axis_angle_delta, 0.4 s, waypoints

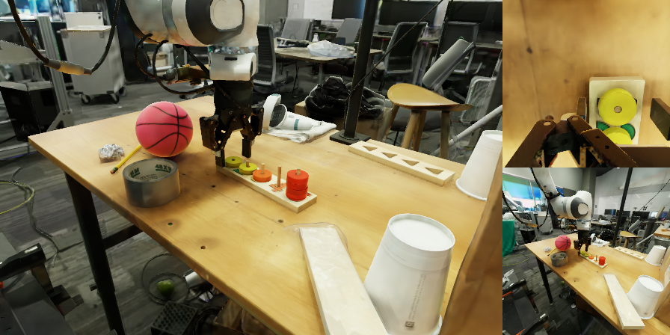R 566 55 26, -1 0 -100, 100 -4 -1, 62. Camera 148 -384 305, 65 61 -44, 69 -72 2

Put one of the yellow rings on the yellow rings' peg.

position: -0.1 0.0 0.0; rotation: 0.22 0.83 0.51 0.1; gripper: 2.2
